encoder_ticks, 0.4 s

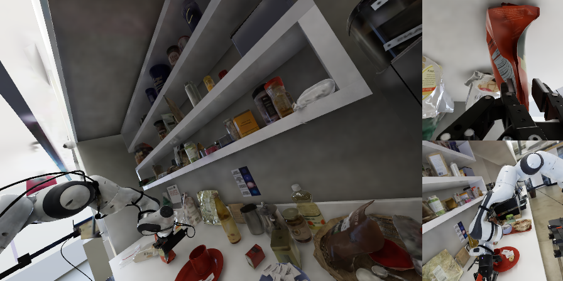R joints 22 46 13 -97 72 143 -125, 549 492 107, -6 76 -64, -100 -9 -1, 27. Camera 356 -545 483, 67 73 10, 69 -58 -43
2299,2572,2194,943,2864,3673,626,27

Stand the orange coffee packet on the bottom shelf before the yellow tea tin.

2302,2570,2191,941,2863,3678,633,0
